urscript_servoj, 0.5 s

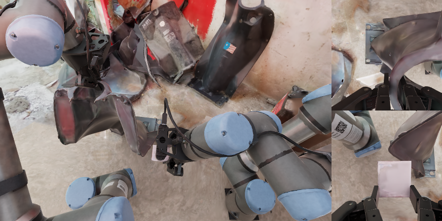R joints 22 -57 -108 -89 71 19, 86 22 409, 21 36 -91, 98 -5 20, 49. L joints -73 -64 -78 -127 81 112, 270 251 531, 6 -14 -99, -99 9 -8, 16. Camera -134 40 980, 57 -2 -82, 1 -100 3
servoj([0.3821, -1.0007, -1.8815, -1.5538, 1.2425, 0.3391]) # right
rq_move(112) # right
servoj([-1.2755, -1.1242, -1.3536, -2.2140, 1.4169, 1.9486]) # left
rq_move(208) # left

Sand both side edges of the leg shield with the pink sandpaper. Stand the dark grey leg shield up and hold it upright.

servoj([0.4039, -0.9974, -1.8902, -1.5571, 1.2310, 0.3600]) # right
rq_move(144) # right
servoj([-1.2619, -1.1097, -1.3631, -2.2227, 1.4153, 1.9625]) # left
rq_move(254) # left
